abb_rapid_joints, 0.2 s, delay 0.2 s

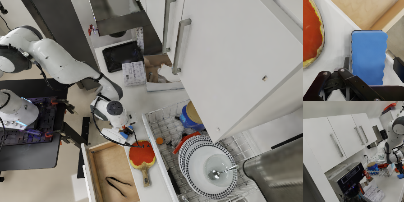R joints 15 41 -29 -114 32 147 -95, 574 -144 19, -1 0 -100, -85 53 1, 73. Camera 706 -511 1120, 4 45 -89, 100 -8 0
MoveAbsJ [15.1,40.5,-28.6,-114.0,32.4,146.6,-94.7], vmax, fine, tool0;
g_MoveTo 72.6;

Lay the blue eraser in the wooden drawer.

MoveAbsJ [13.9,41.8,-27.8,-112.5,33.8,146.4,-95.6], vmax, fine, tool0;
g_MoveTo 71.9;
